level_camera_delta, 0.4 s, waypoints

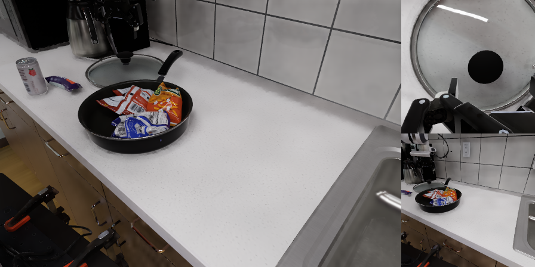R -254 299 912, -2 100 2, -97 -2 23, 87. Camera 427, 0 60 80, 100 -1 0

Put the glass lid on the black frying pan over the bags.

R501563507498502499501
